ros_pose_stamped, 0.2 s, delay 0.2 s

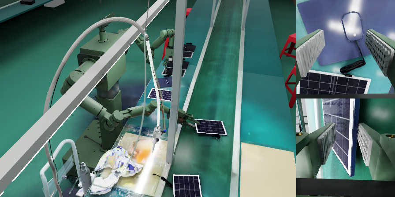R 669 -6 24, 81 29 -51, -48 -18 -86, 31. L 320 527 97, 2 -13 -99, -97 -25 1, 57. Camera 865 -1539 1277, -28 78 -56, 94 34 0
right_pose: {position: {x: 0.6687, y: -0.0059, z: 0.0243}, orientation: {x: -0.713, y: 0.499, z: -0.285, w: 0.403}}
right_gripper: {position: 0.0307}
left_pose: {position: {x: 0.3203, y: 0.5270, z: 0.0966}, orientation: {x: 0.788, y: -0.612, z: 0.049, w: 0.046}}
left_gripper: {position: 0.0573}

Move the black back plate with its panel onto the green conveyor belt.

right_pose: {position: {x: 0.6645, y: -0.0054, z: 0.0240}, orientation: {x: -0.729, y: 0.513, z: -0.259, w: 0.372}}
right_gripper: {position: 0.0316}
left_pose: {position: {x: 0.3059, y: 0.5097, z: 0.0446}, orientation: {x: 0.857, y: -0.515, z: 0.004, w: 0.002}}
left_gripper: {position: 0.0595}
